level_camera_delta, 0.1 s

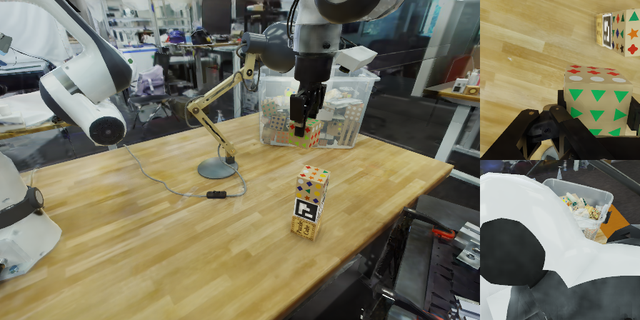R 152 217 522, 0 100 0, -61 0 -79, 56. Camera 452, -1 50 87, 100 2 0

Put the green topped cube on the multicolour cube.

R500496492500499500460
